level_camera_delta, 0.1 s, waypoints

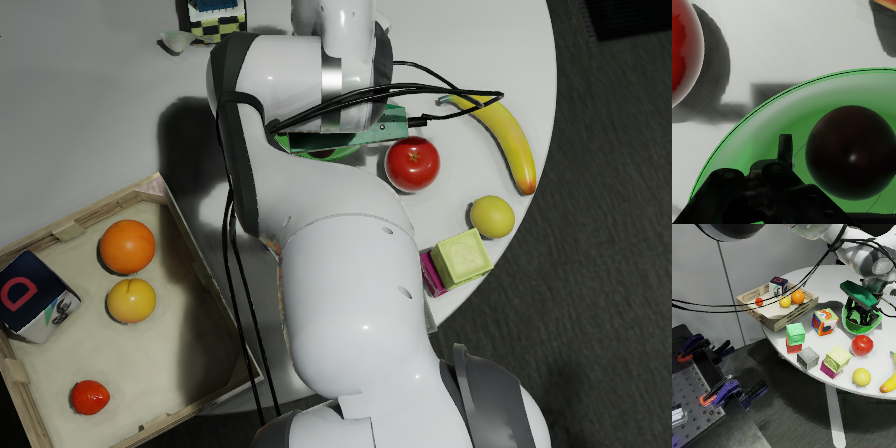R -21 1034 407, -6 99 -13, -99 -8 -15, 64. Camera 1070, 0 96 27, 100 0 0

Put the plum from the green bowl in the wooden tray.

R493514510503500501501
